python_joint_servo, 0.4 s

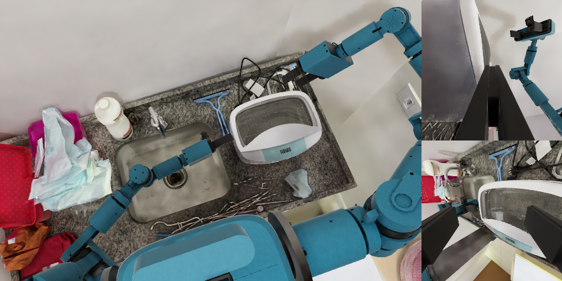R joints 160 -31 28 78 -63 83 21, 440 -418 310, 5 66 -75, -4 -75 -66, 70. L joints -99 -99 149 -81 -94 23 9, 368 -192 176, 13 -99 7, -16 5 99, 0. Camera 58 -28 1241, 29 -9 -95, -31 -95 0
right.servo_j([2.797, -0.547, 0.495, 1.367, -1.107, 1.451, 0.358])
right.gripper.move(0.070)
left.servo_j([-1.723, -1.736, 2.594, -1.419, -1.640, 0.407, 0.150])
left.gripper.move(0.000)

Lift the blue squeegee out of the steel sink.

right.servo_j([2.887, -0.812, 0.498, 1.396, -1.419, 1.519, 0.639])
right.gripper.move(0.063)
left.servo_j([-1.790, -1.664, 2.622, -1.529, -1.523, 0.543, 0.289])
left.gripper.move(0.015)
